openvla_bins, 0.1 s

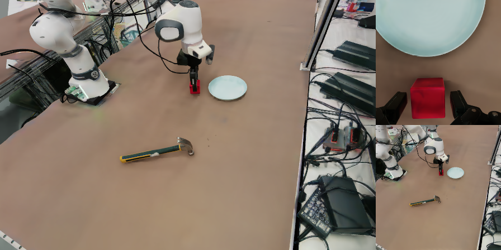R 38 -197 979, 11 66 74, -10 75 -65, 63. Camera 646, -11 -66 -75

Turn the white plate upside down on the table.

137 117 123 121 128 128 255
